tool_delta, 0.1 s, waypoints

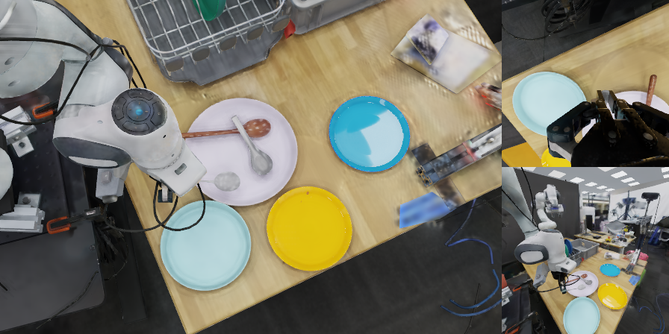R -154 985 272, -1 100 0, -2 0 100, 15. Camera 1073, 0 96 29, 100 0 0

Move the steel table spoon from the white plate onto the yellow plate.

R451479490500500501485
